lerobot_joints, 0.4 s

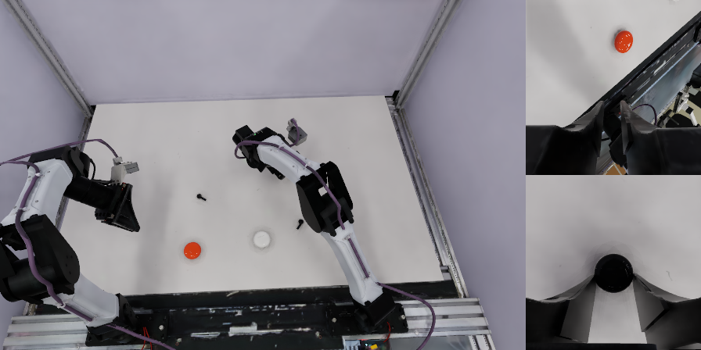R joints 33 142 120 -66 50 88, 468 -128 39, 44 -62 -65, -82 -57 -1, 49. L joints 16 98 76 -84 35 38, 234 290 141, -6 -61 -79, -29 -75 60, 21. Camera -83 -31 918, 50 -2 -86, -4 -100 0
{"right_j1.pos": 32.8, "right_j2.pos": 142.3, "right_j3.pos": 120.5, "right_j4.pos": -65.8, "right_j5.pos": 50.3, "right_j6.pos": 88.1, "right_grip.pos": 58, "left_j1.pos": 15.8, "left_j2.pos": 97.9, "left_j3.pos": 76.1, "left_j4.pos": -83.7, "left_j5.pos": 34.7, "left_j6.pos": 38.3, "left_grip.pos": 26}

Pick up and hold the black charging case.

{"right_j1.pos": 33.8, "right_j2.pos": 120.9, "right_j3.pos": 94.4, "right_j4.pos": -39.9, "right_j5.pos": 51.2, "right_j6.pos": 65.0, "right_grip.pos": 7, "left_j1.pos": 14.4, "left_j2.pos": 96.5, "left_j3.pos": 77.7, "left_j4.pos": -85.9, "left_j5.pos": 36.8, "left_j6.pos": 44.4, "left_grip.pos": 0}
